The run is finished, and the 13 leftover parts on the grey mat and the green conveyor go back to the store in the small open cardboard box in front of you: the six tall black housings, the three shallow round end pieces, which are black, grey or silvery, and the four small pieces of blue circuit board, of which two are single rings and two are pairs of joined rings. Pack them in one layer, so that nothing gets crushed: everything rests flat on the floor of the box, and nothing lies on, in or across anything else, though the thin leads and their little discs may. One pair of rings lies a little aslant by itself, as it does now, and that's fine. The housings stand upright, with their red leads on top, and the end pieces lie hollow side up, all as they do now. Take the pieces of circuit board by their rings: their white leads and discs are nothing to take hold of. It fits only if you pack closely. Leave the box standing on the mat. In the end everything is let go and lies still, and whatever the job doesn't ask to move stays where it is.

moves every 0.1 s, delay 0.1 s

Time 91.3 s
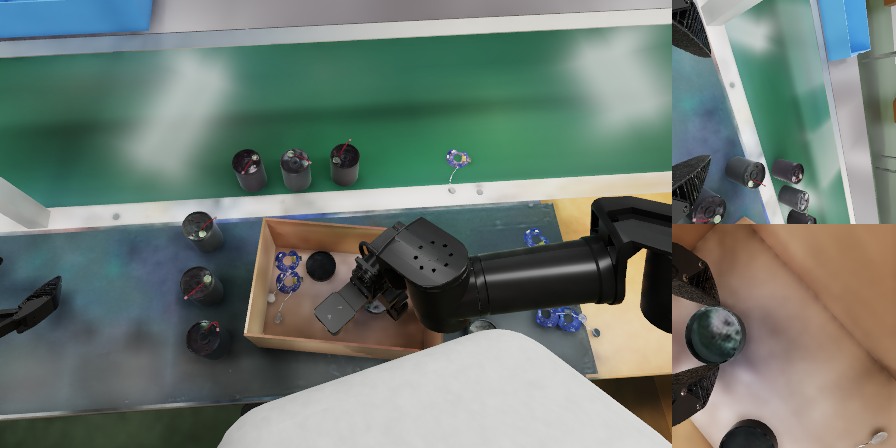C568 R520714298500600500433500574058e593616280 L389662300521560577596502472093e427651194

R500502499
hold
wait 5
R500500499500500500514 L500500500500500500482
R500500499500500500506 L500500500500500500482
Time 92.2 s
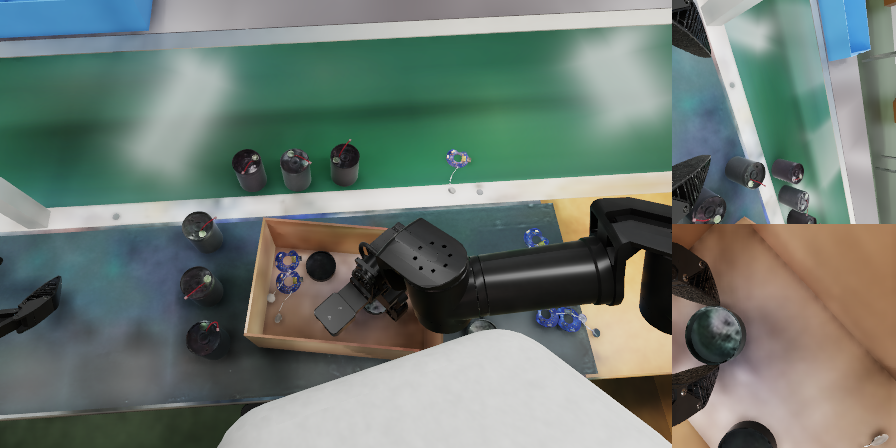C568 R520714298500600500433500574059e593616280 L389662300521560577596502472092e427651194

L500500500500500500485
L500500500500500500493
hold
hold
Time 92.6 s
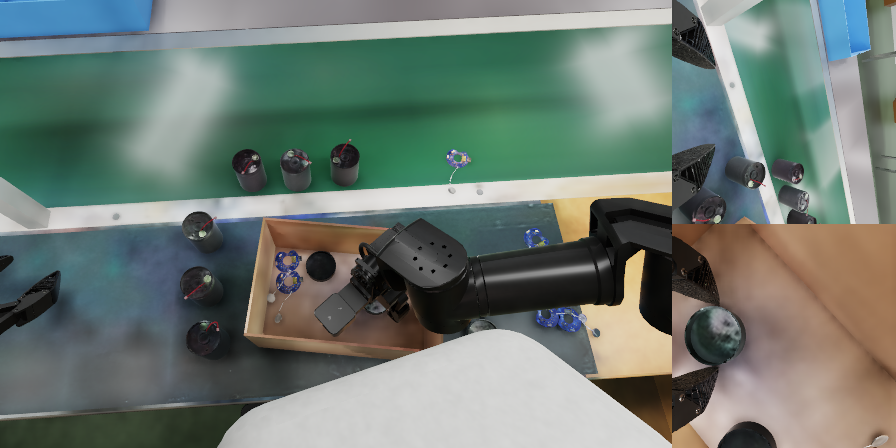C568 R520714298500600500433500574064e593616280 L389662300521560577596502472075e427651194

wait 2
R500494500 L505500503500501500500
R500488500 L510500507500502500500
R500484502 L513500509500503500500
R500483503 L513499510
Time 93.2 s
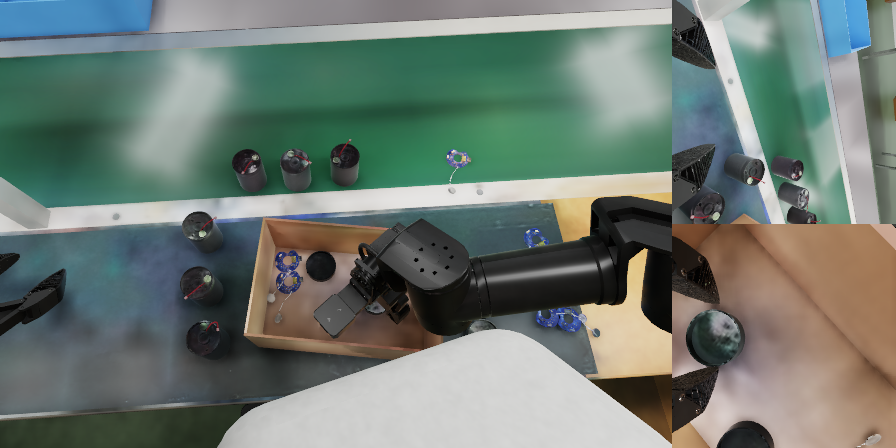C568 R520712297501600500433501574064e593615281 L392663302523560577596502471075e426651194

R500483503 L512499510500502500500
R500484502 L513498510500503500500e493497500
R500484502 L513498509500503500500e492497500
R500484502 L512500508500503501500
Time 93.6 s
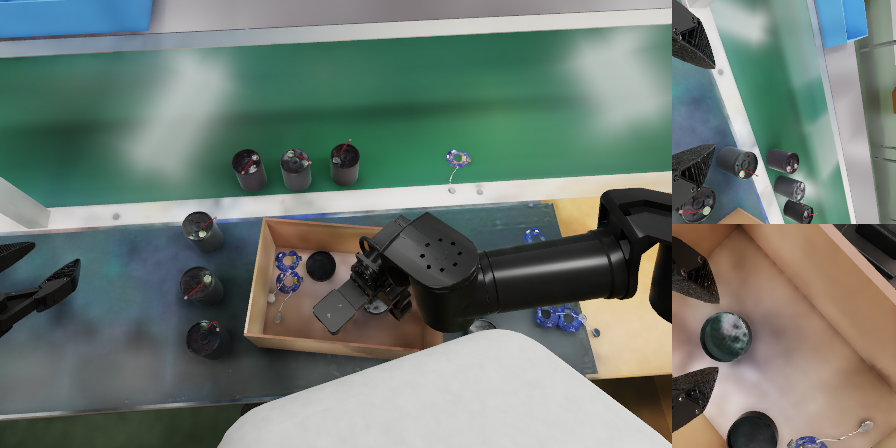C568 R520706297501600500433501574064e594613282 L396662306525560576595502468075e425651196

R500483502 L513501508500503500500
R500483502 L513500509500503500500
R499483502 L513499509500503500500
R500484503 L513499509
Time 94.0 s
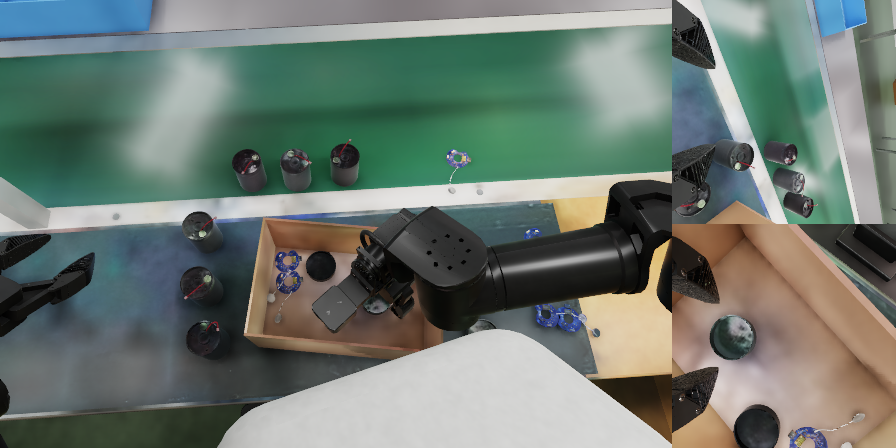C568 R520700297501600500433501574064e595610282 L401663309528560575593501464075e424651197

R500484503 L512499510500503501500
R500483502 L513499510500503501500e494498504
R500483502 L512500509500503500500
R500484502e504497499 L513500508
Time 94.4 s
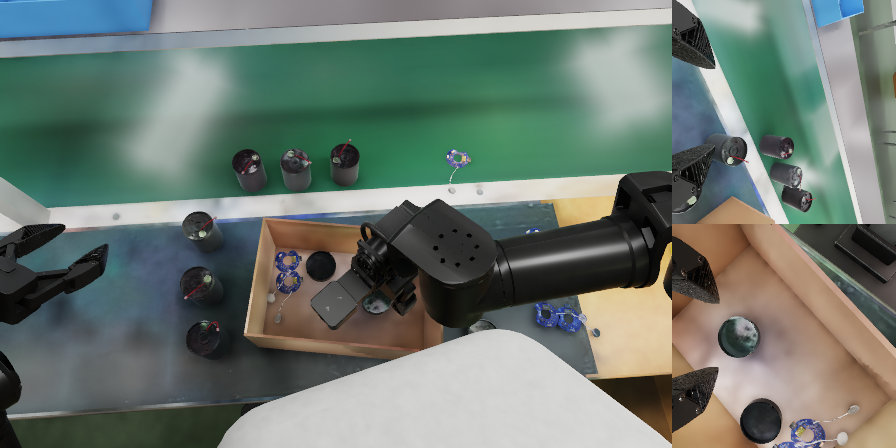C568 R520694297501600500433501574064e596607283 L406663312530560574592502461075e423651199

R500484502e503498499 L513500509500503500500
R499484501 L513501509500503500500
R500484501 L512501509500503501500
R500483503 L512501509
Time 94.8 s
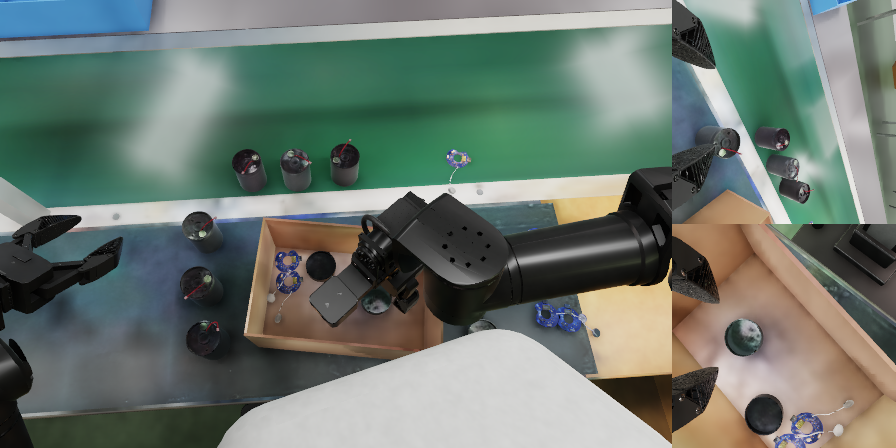C568 R520688297501600500433501574064e597606283 L411663316533560572590502457075e422651201

R500483502 L512501509499502500500
R500483502 L513501509500503500500
R500484502 L512501510500503500500
R500484502 L512502509499503500500
